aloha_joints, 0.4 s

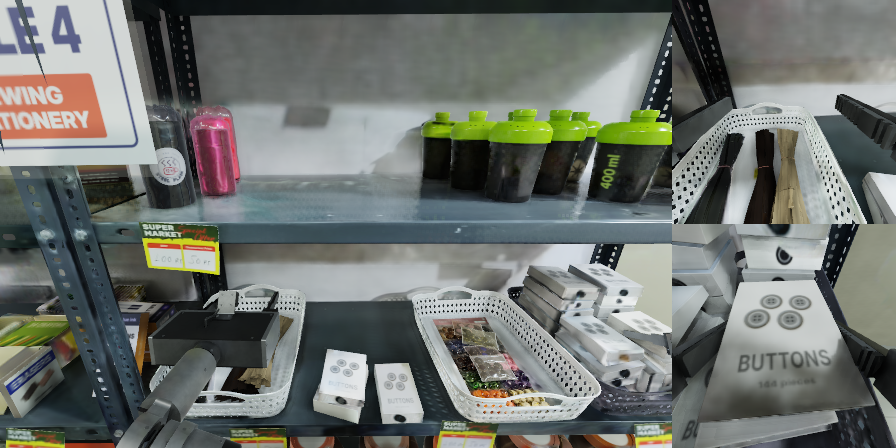R joints 141 -69 -33 -89 21 103 -54, 621 -647 99, 87 4 -50, 5 -100 0, 80. L joints -97 -117 148 -125 62 78 -21, 611 169 198, 99 -4 -14, -4 -100 0, 92. Torso joints 521. Base. Camera 129 0 516, 94 0 -33, 0 -100 -1
[-1.690, -2.039, 2.586, -2.185, 1.082, 1.355, -0.365, 1.00, 2.461, -1.200, -0.581, -1.551, 0.366, 1.794, -0.949, 0.87, 0.521, 0.000, 0.000, 0.000]

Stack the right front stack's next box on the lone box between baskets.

[-1.690, -2.039, 2.586, -2.185, 1.082, 1.355, -0.365, 1.00, 2.497, -1.203, -0.610, -1.646, 0.361, 1.884, -0.889, 0.43, 0.521, 0.000, 0.000, 0.000]
